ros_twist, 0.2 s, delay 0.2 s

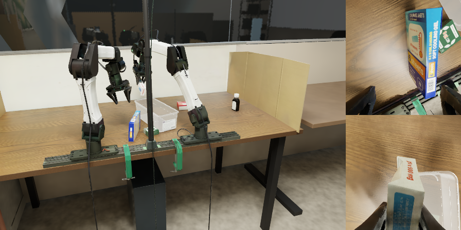R 435 -32 212, 28 17 -94, 17 -98 -13, 28. L 210 96 178, -6 -21 -98, -41 -89 21, 61. Camera -1024 196 577, 89 -26 -36, -29 -96 0

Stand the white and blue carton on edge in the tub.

right_twist: {linear: {x: -0.039, y: -0.042, z: -0.061}, angular: {x: -0.13, y: 0.24, z: 0.09}}
right_gripper: {position: 0.026}
left_twist: {linear: {x: -0.008, y: -0.076, z: -0.062}, angular: {x: 0.12, y: -0.27, z: 0.09}}
left_gripper: {position: 0.055}
